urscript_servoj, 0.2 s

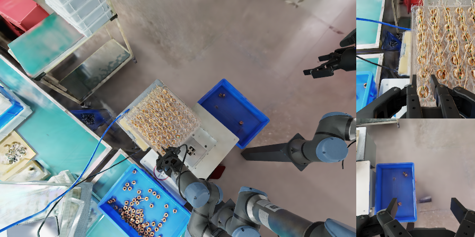R joints -71 -55 -112 -77 81 15, 376 -348 438, 45 -1 -89, 1 -100 2, 88. L joints -60 -85 -141 -2 72 15, 519 338 217, 70 5 -71, 11 -99 4, 26. Camera 449 301 1020, 17 -16 -97, -64 -77 1
servoj([-1.2464, -0.9571, -1.9598, -1.3506, 1.4137, 0.2588]) # right
rq_move(0) # right
servoj([-1.0538, -1.4791, -2.4652, -0.0379, 1.2592, 0.2551]) # left
rq_move(181) # left

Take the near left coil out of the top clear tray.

servoj([-1.0579, -1.5018, -2.4647, -0.0143, 1.2626, 0.2517]) # left
rq_move(180) # left
